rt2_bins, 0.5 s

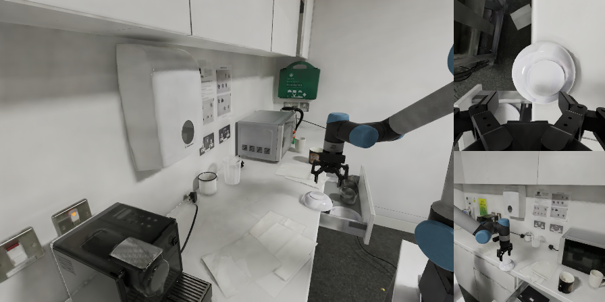R 396 -246 100, 0 1 -100, 100 1 0, 78. Camera 412 699 576, 41 -84 -35, -90 -44 -2

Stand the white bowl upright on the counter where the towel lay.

0 113 121 112 135 60 147 104
